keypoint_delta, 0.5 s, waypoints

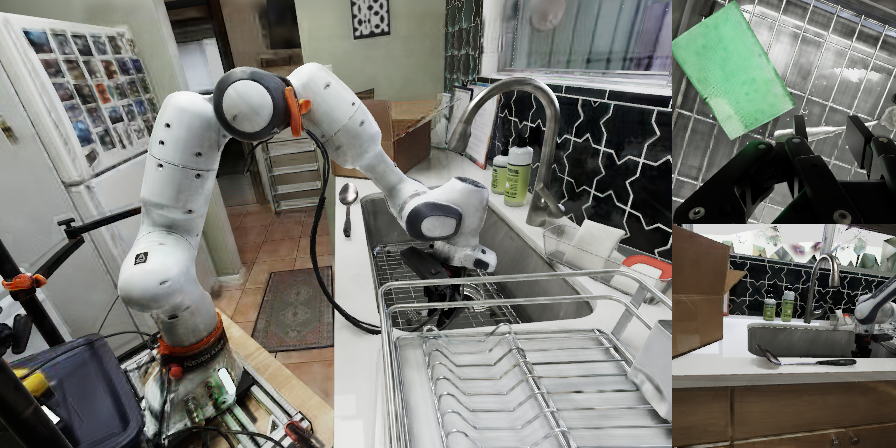R 175 585 623, -21 98 -4, -33 -3 94, 35. Camera 707, -5 44 90, 99 12 0

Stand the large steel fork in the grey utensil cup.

R566491597478497507503500504
